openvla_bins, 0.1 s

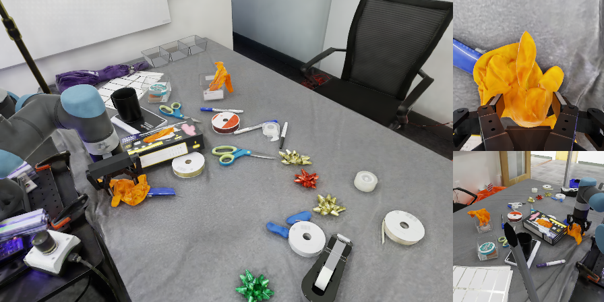R -290 99 781, 5 73 68, -88 36 -32, 58. Camera 614, -5 -73 -68

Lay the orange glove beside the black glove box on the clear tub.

128 127 128 129 128 128 62
